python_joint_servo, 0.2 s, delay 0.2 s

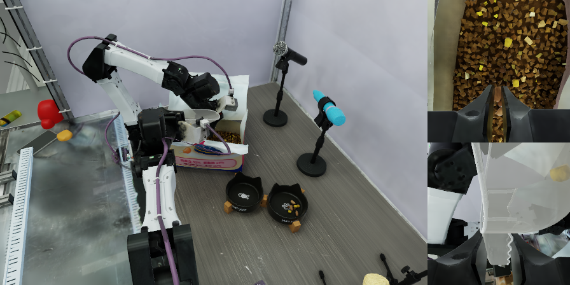R joints 81 71 53 6 20 85, 86 113 312, 47 86 -19, 4 -23 -97, 26. L joints -31 70 52 -38 -8 -11, 256 168 137, 54 -17 -83, -30 -95 0, 7. Camera 8 -529 843, 24 65 -72, 94 -34 0
right.servo_j([1.419, 1.236, 0.934, 0.101, 0.352, 1.482])
right.gripper.move(0.026)
left.servo_j([-0.548, 1.227, 0.913, -0.668, -0.147, -0.200])
left.gripper.move(0.007)

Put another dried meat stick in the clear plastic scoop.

right.gripper.move(0.000)
left.servo_j([-0.552, 1.213, 0.952, -0.689, -0.155, -0.206])
left.gripper.move(0.000)
